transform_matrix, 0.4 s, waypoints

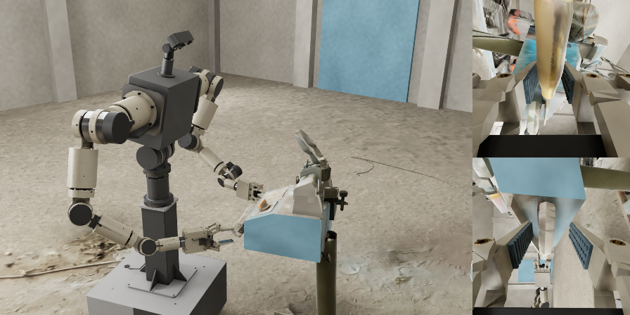R 404 -259 751, 70 71 -7, 0 -10 -99, 44. L 442 85 764, 87 -48 9, 0 18 98, 26. Camera 983 -1730 1634, -33 88 -34, 94 35 0
right matrix: 0.712 -0.002 0.702 0.404 -0.698 -0.103 0.708 -0.259 0.070 -0.995 -0.075 0.751; gripper: 0.044
left matrix: 0.493 0.000 0.870 0.442 0.855 0.184 -0.485 0.085 -0.160 0.983 0.090 0.764; gripper: 0.026

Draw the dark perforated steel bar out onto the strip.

right matrix: 0.712 0.006 0.702 0.432 -0.698 -0.104 0.709 -0.229 0.077 -0.995 -0.069 0.751; gripper: 0.042
left matrix: 0.494 -0.001 0.870 0.442 0.855 0.183 -0.485 0.085 -0.159 0.983 0.091 0.764; gripper: 0.000
